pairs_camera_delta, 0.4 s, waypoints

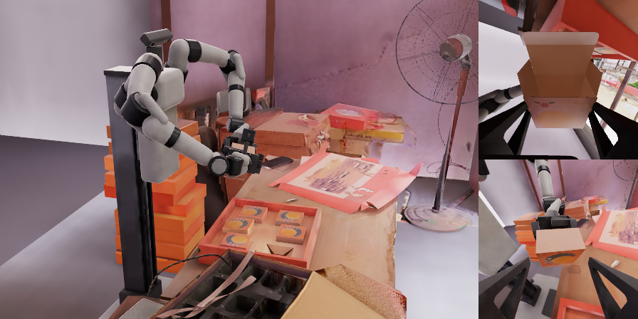R 10 -10 1783, 0 -19 98, 97 23 4, 89. L 1 -7 1870, 5 54 -84, 96 19 19, 80. Camera 824, 0 -94 -34

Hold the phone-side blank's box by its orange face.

R: position x=+2 y=-4 z=+18 rotation rx=+0.9 ry=+0.2 rz=+0.1 grip=+1 | L: position x=+1 y=-1 z=-2 rotation rx=+0.1 ry=-0.2 rz=+0.0 grip=-3
